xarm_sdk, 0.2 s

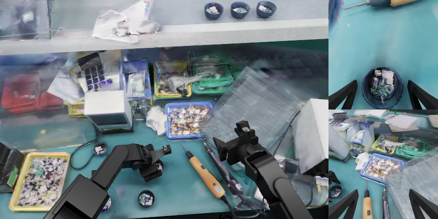R 444 -210 246, 83 30 -47, 35 -94 0, 79. L 433 25 39, 10 -40 -91, -97 -26 0, 77. Camera 111 13 940, 54 -4 -84, -7 -100 0
right.set_servo_cartesian([443.6, -209.6, 246.3, -180.0, -61.7, 20.2])
right.set_gripper_position(672)
left.set_servo_cartesian([433.2, 24.7, 39.1, 179.8, -24.5, -75.1])
left.set_gripper_position(655)

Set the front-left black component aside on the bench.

right.set_servo_cartesian([443.3, -205.1, 243.6, -180.3, -61.8, 20.5])
right.set_gripper_position(677)
left.set_servo_cartesian([432.6, 25.1, 53.8, 179.5, -25.0, -74.8])
left.set_gripper_position(660)
